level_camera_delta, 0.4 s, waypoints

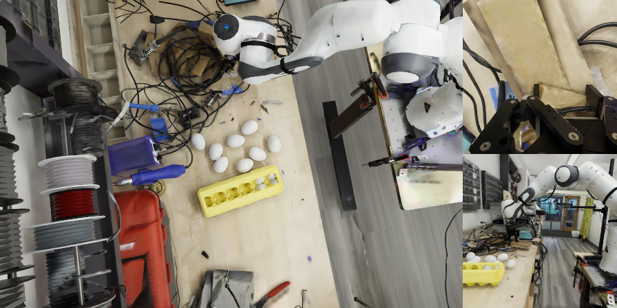R 21 1226 541, 9 98 16, -49 18 -85, 66. Camera 1263, 0 99 16, 100 0 0

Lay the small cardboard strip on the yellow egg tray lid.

R544407396497481500490
